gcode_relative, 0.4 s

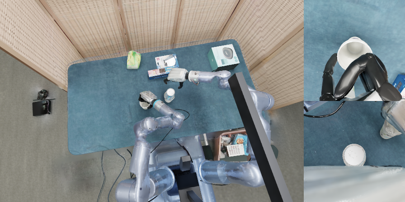R 488 -45 202, -36 22 -91, 50 87 1, 70, tips -23 83 131, -34 139 143, -36 73 93, -45 82 72, -60 80 61. L 435 140 91, 0 0 -100, 95 33 0, 73, tips 33 78 131, 46 140 137, 41 79 82, 52 86 67, 65 83 53. Camera 139 135 1113, 28 -4 -96, -15 -99 -1

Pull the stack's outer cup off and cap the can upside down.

T1 G91 G1 X2.0 Y-2.7 Z3.7 A1.1 B-0.8 C-0.1 S78.6
T2 G91 G1 X0.4 Y0.7 Z7.6 A0.0 B0.0 C0.0 S68.5
